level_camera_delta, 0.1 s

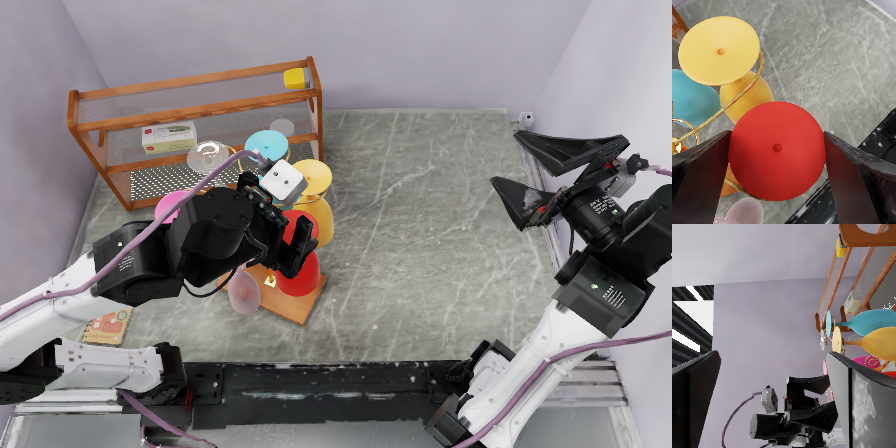R 249 475 386, -45 0 89, -2 100 -1, 89. L -53 591 350, 62 40 68, 74 -1 -67, 75. Camera 949, 1 86 51, 100 -2 0

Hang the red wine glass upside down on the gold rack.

R500500500500500500501 L502502501500501498486
